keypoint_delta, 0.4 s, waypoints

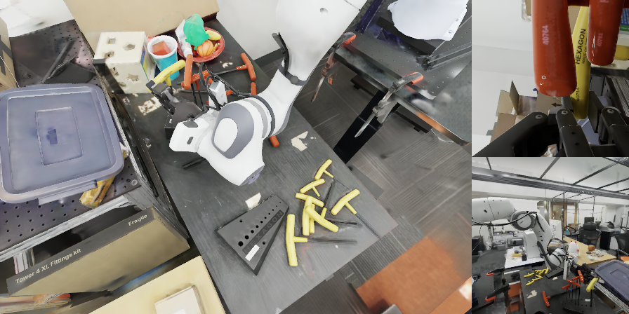R -209 504 448, -72 -2 69, 6 99 9, 19. Camera 706, 0 89 45, 100 0 0

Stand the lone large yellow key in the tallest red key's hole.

R502504502499524500498487497
